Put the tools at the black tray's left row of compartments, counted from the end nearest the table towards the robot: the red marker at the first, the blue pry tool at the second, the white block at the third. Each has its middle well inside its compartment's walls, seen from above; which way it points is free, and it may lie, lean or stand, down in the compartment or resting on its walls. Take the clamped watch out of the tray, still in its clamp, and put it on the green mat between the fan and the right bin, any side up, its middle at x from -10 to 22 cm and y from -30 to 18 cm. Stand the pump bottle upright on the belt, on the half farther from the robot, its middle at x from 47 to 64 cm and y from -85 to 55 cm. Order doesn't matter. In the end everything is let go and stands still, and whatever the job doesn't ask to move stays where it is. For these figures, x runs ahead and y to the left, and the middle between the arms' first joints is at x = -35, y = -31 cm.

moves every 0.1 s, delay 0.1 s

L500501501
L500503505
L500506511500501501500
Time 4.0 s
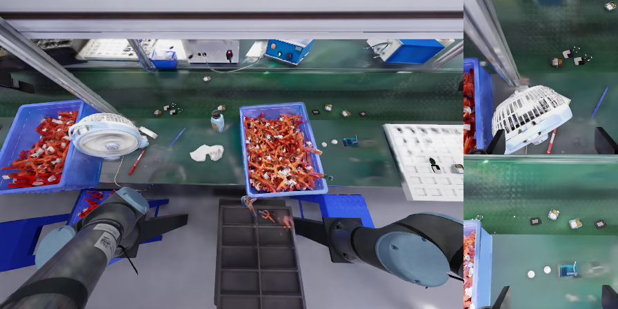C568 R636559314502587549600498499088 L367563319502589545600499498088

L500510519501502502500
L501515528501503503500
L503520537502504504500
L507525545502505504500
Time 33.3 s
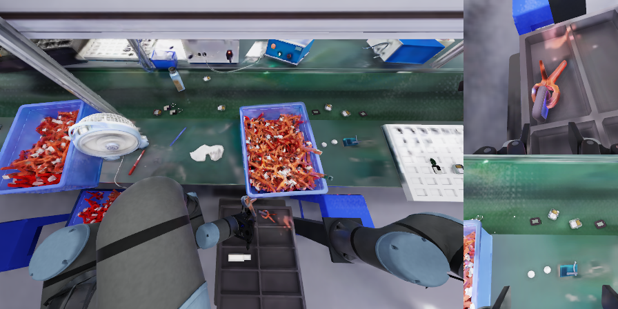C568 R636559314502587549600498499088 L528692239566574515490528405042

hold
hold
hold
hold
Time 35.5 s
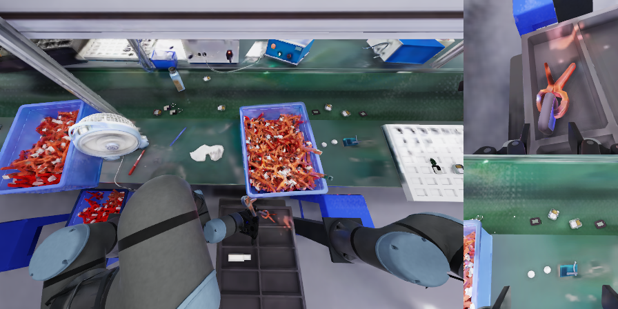C568 R636559314502587549600498499088 L534697242566574515490528405041

L514515504
L510511503500500500464
L506507501500500500464
L503504501500500500464
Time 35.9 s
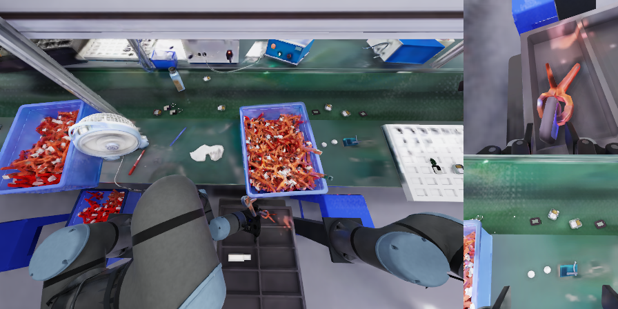C568 R636559314502587549600498499088 L537700243566574515490528405036

L502502500
L501501500500500500472
L501500500500500500485
L500499500500500500486
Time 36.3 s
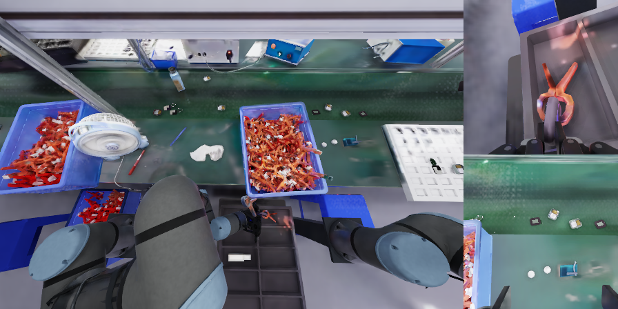C568 R636559314502587549600498499088 L538701244566574515490528405014

L500499500500500500486
L493491499
L487483498
L472468495498493501490
L461455494498486502490
L450446493496480503490
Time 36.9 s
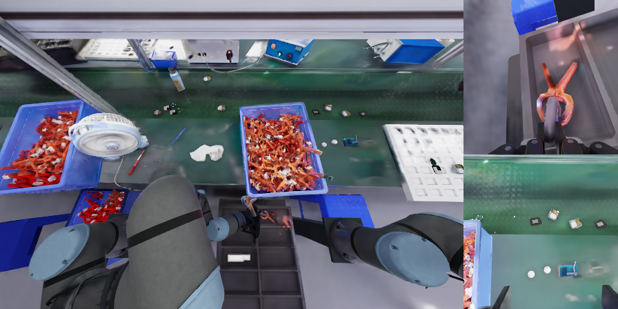C568 R636559314502587549600498499088 L535698243565574515491528404014

L443442490496476504490
L439440490496473504490
L437440489496472504490
L435440489496472504490
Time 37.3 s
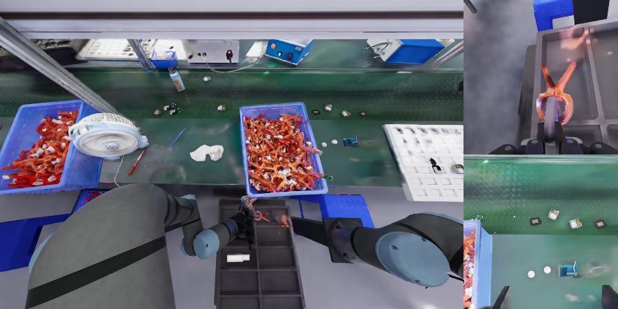C568 R636559314502587549600498499088 L524687241560576523505525403014

L434440489495472504490
L433441489495472504490
L433441489495471504490
L433442489495471504490
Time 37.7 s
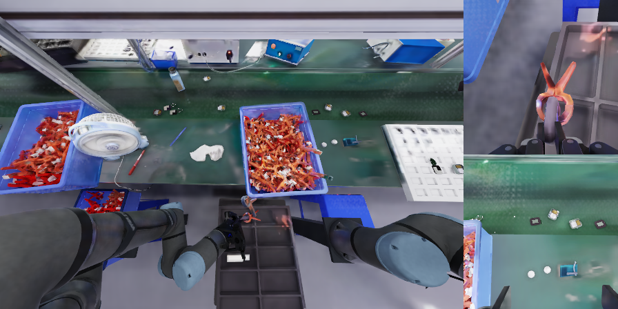C568 R636559314502587549600498499088 L507671238549580534530521407014

L432442488496471504490
L432442488496471504490
L431442488496472504490
L431443488496472504490
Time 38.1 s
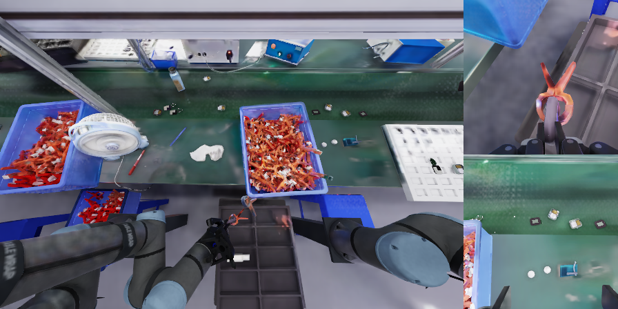C568 R636559314502587549600498499088 L491657235537583541551519416014

L431443488495472504490
L447457491497478503490
L463470494498485502490
L479482497499492501490
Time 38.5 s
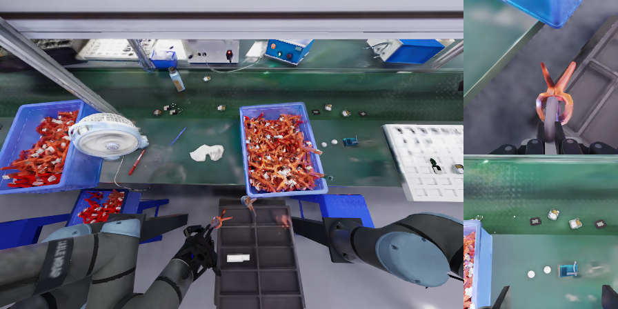C568 R636559314502587549600498499088 L477646233525586545566518427014

L489491498500496500490
L495495499
L498497500
L499498500
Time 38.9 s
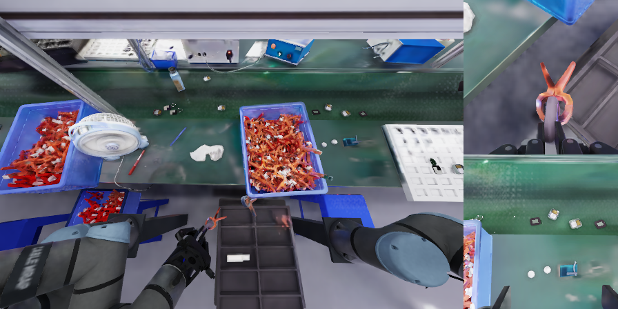C568 R636559314502587549600498499088 L472642232521586546571519432014

hold
hold
hold
hold
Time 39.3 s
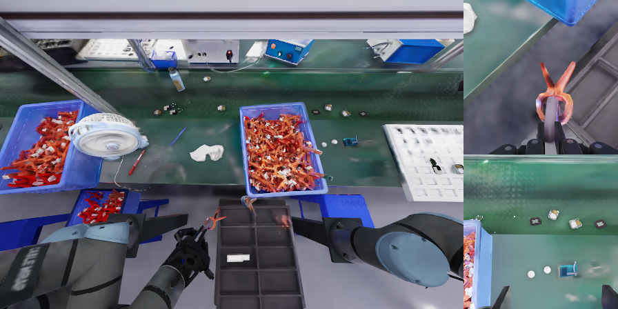C568 R636559314502587549600498499088 L472641232521586546571518432014

hold
L498504509500496500490
L490511534503484501490
L476519569506468501490
L456527603511451501490
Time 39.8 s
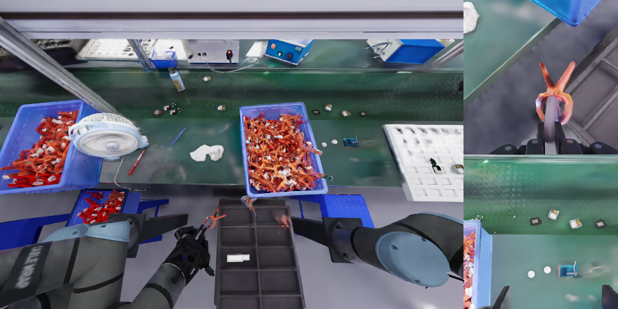C568 R636559314502587549600498499088 L471642235519586547574519436014

L433531626515438501490
L440525603513448501490
L424524603516445501490
L415521594517446502490
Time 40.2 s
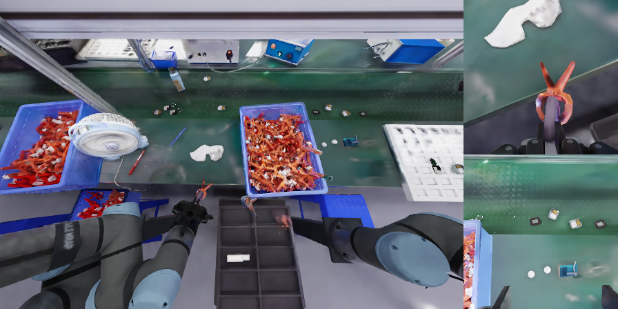C568 R636559314502587549600498499088 L459648260495581559594524475014

L411519585518448502490
L422514566516457502490
L444509543511470502490
L466505525507482501490
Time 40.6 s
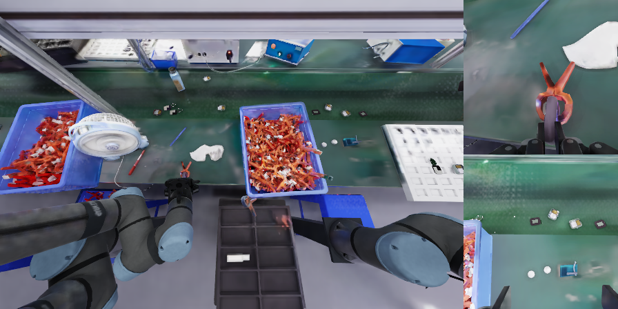C568 R636559314502587549600498499088 L440653281468572562595526518014

L482502513504490501490
L491501506502495500490
L496501503
L498500501
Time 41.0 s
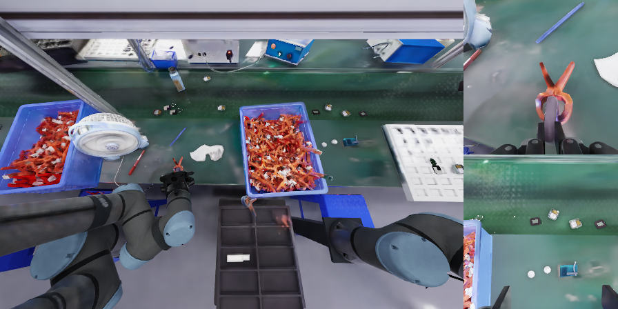C568 R636559314502587549600498499088 L434654285461569561592526530014

hold
hold
hold
hold
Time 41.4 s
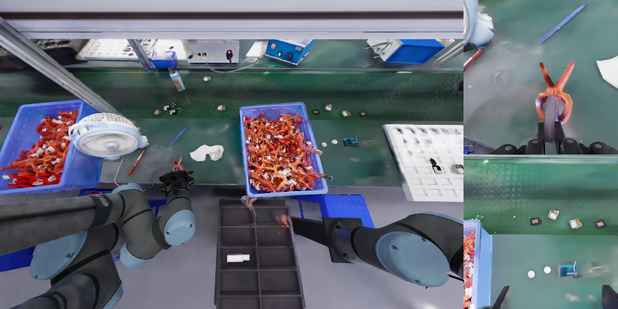C568 R636559314502587549600498499088 L433654286460569561592525531014

L500506500
L500512500
L501513500
L501512500
L501510500
L500506500500500500529
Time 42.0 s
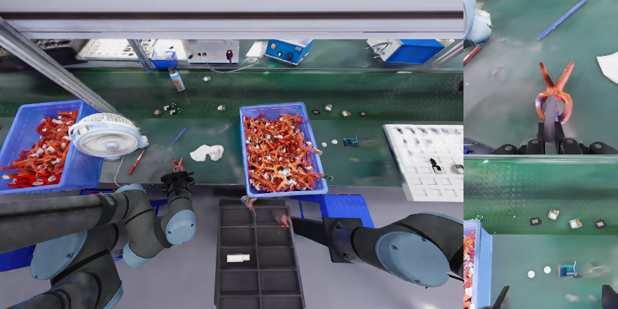C568 R636559314502587549600498499088 L433657286460569561592525531014

L500504500500500500529
L500502500500501500529
L500501500500501500529
L501492499500501500526
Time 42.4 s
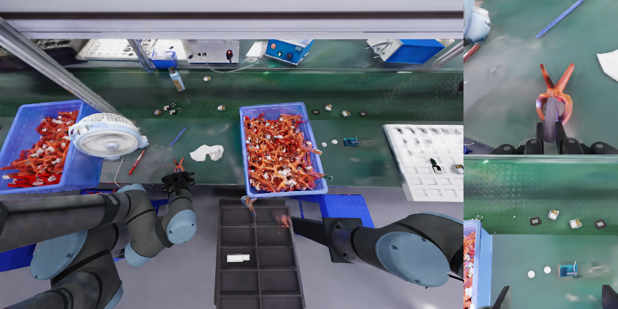C568 R636559314502587549600498499088 L433658286460569561592525531023

L502484498500500500511
L498471507496502500500
L494460516492504499500
L488456528488507499500
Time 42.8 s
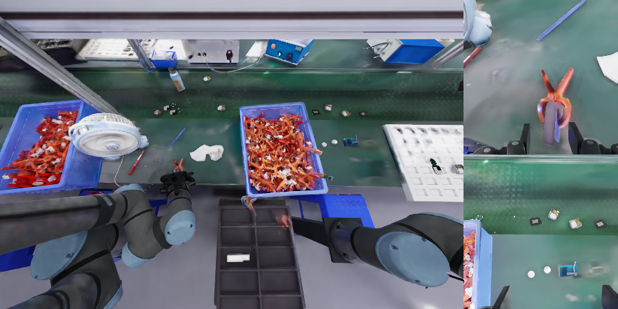C568 R636559314502587549600498499088 L433655286461569560592526530042

L482455537486508499500
L478456543485509499500
L475458547484509499500
L480469537488507499500
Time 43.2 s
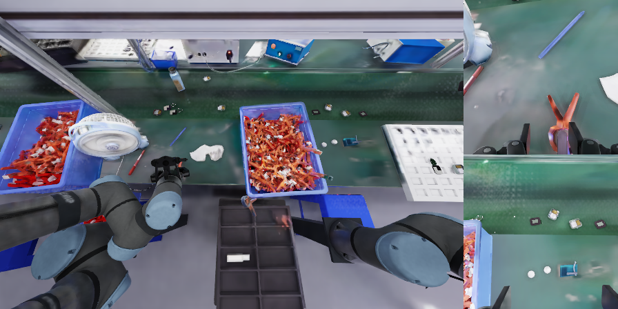C568 R636559314502587549600498499088 L430645294464576554593528522042

L486478526492505499500
L492487515496503499500
L496493508
L499496504
